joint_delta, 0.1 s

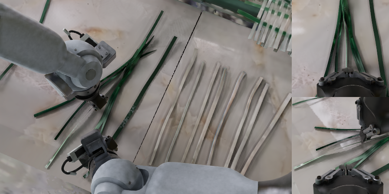R joints -6 76 -82 106 91 -21 50, 281 167 12, 33 44 -83, 80 -60 0, 5. L joints -39 -60 120 -103 -142 21 -30, 367 194 12, 1 0 -100, -32 -95 -1, 1. Camera 173 -28 956, 27 11 -96, 37 -93 0

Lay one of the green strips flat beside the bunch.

R500500500500500500500501 L490504500489496505496499
